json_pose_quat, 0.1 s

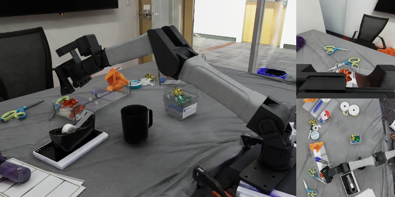R 701 140 101, 86 29 -43, 38 -92 13, 65. Camera -168 542 440, 68 -62 -39, -68 -73 -2
{"arm": {"position": [0.701, 0.140, 0.101], "rotation": [0.049, -0.822, -0.196, -0.532], "gripper": 0.065}}

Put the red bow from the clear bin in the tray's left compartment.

{"arm": {"position": [0.666, 0.134, 0.177], "rotation": [0.056, -0.839, -0.163, -0.517]}}
